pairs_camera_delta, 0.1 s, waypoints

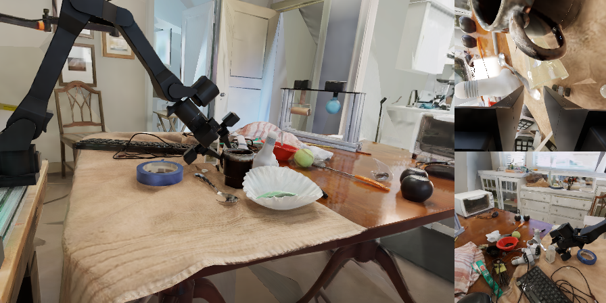R 3 14 770, 66 72 22, -75 66 7, 25. Camera 241, 8 -97 -23

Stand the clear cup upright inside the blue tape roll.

position x=+4 y=+6 z=-6 rotation rx=-0.2 ry=-0.2 rz=+0.2 grip=-6
